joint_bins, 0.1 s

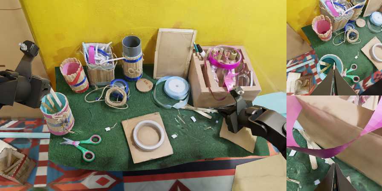R joints -32 35 39 -65 -43 19 29, 561 -251 20, 63 41 -66, 54 -84 0, 2. L joints 57 -51 -59 84 76 0 -55, 559 274 199, 50 -37 -79, -46 -88 12, 0. Camera 184 93 738, 53 -10 -84, -10 -99 6

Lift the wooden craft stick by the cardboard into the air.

128 128 128 129 128 128 127 6 127 129 128 126 128 126 131 0
